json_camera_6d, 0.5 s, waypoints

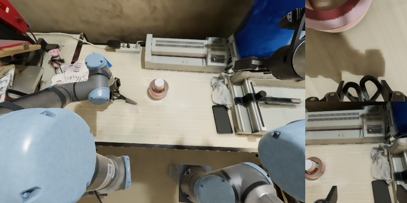R 299 -98 420, 2 -11 99, 100 8 -1, 88. L -224 -37 814, -1 38 92, 45 -82 34, 58. Camera 766, 1 -38 -92
{"right": {"position": [0.299, -0.098, 0.420], "rotation": [0.074, -0.992, -0.107, 0.997, 0.075, -0.008], "gripper": 0.088}, "left": {"position": [-0.224, -0.037, 0.814], "rotation": [-0.892, -0.419, 0.168, 0.451, -0.824, 0.344], "gripper": 0.058}}

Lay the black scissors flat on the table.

{"right": {"position": [0.299, -0.098, 0.420], "rotation": [0.074, -0.992, -0.107, 0.997, 0.075, -0.008], "gripper": 0.088}, "left": {"position": [-0.225, -0.035, 0.819], "rotation": [-0.892, -0.419, 0.169, 0.452, -0.823, 0.343], "gripper": 0.018}}
